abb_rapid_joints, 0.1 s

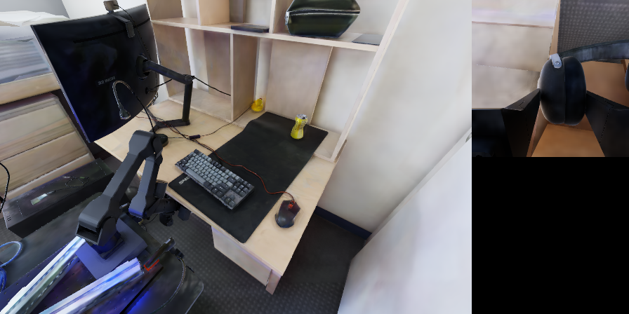R joints 14 157 24 89 18 -174, 309 24 -135, 73 -13 -67, 5 99 -14, 45. Camera -6 -467 618, 63 42 -65, 56 -83 0
MoveAbsJ [14.4,157.5,24.0,88.8,18.0,-174.0], vmax, fine, tool0;
g_MoveTo 45.0;

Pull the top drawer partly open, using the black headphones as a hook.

MoveAbsJ [13.0,157.9,24.3,89.1,18.9,-174.7], vmax, fine, tool0;
g_MoveTo 1.9;
